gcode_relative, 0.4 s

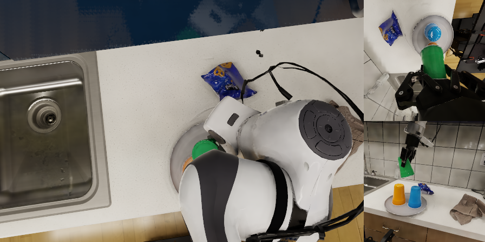R 478 -54 246, 3 25 -97, -100 5 -2, 69. Camera 441 23 907, 18 -3 -98, -14 -99 0

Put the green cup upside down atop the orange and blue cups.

G91 G1 X-5.0 Y-25.7 Z-10.9 A11.2 B-0.9 C-7.8 S68.5
